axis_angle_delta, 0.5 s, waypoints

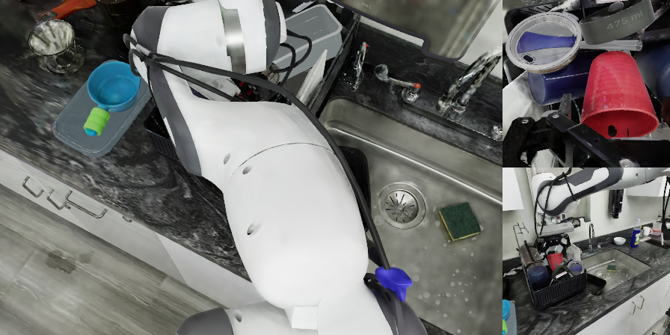R 665 284 229, -1 -1 -100, 33 94 -2, 84. Camera 220 101 1000, 38 12 -92, 32 -95 0

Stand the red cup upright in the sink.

position: 0.6 0.3 -3.0; rotation: 0.61 -0.74 -0.28 1.0; gripper: 8.3
